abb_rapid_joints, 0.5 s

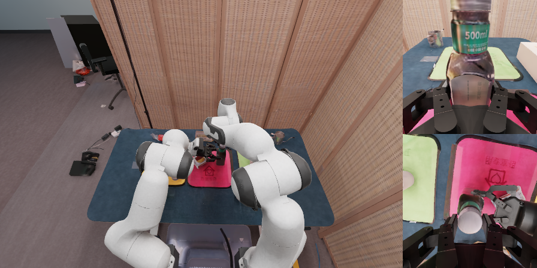R joints 44 15 -30 -114 9 126 134, 575 -87 224, 1 0 -100, -18 98 0, 37. L joints -23 43 14 -107 -97 103 102, 580 -72 98, 0 -96 -29, -100 -1 1, 50. Camera -120 -3 1133, 64 4 -76, 4 -100 -2
T_ROB_R: MoveAbsJ [44.5,14.9,-30.0,-113.7,9.2,126.4,134.5], vmax, fine, tool0;
T_ROB_R: g_MoveTo 36.9;
T_ROB_L: MoveAbsJ [-23.3,43.0,14.1,-107.2,-97.0,102.7,101.7], vmax, fine, tool0;
T_ROB_L: g_MoveTo 50.0;

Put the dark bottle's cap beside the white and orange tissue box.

T_ROB_R: MoveAbsJ [36.4,14.8,-21.4,-113.1,6.6,126.6,68.4], vmax, fine, tool0;
T_ROB_R: g_MoveTo 0.0;
T_ROB_L: MoveAbsJ [-23.3,42.9,14.1,-107.4,-97.0,102.4,102.0], vmax, fine, tool0;
T_ROB_L: g_MoveTo 10.9;
